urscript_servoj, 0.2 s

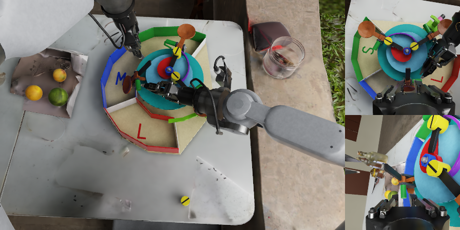R joints -152 -38 102 109 154 -9 3, 504 63 142, 37 84 -40, 9 -46 -88, 21. L joints 101 81 -59 -72 -85 31 66, 551 77 247, 2 -13 -99, -98 -19 0, 22. Camera 122 -27 896, 37 1 -93, 4 -100 0
servoj([-2.6543, -0.6719, 1.7788, 1.9010, 2.6841, -0.1485, 0.0544]) # right
rq_move(193) # right
servoj([1.7622, 1.4210, -1.0250, -1.2594, -1.4778, 0.5417, 1.1547]) # left
rq_move(192) # left

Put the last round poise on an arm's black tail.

rq_move(196) # right
servoj([1.7620, 1.4233, -1.0221, -1.2606, -1.4749, 0.5439, 1.1540]) # left
rq_move(194) # left
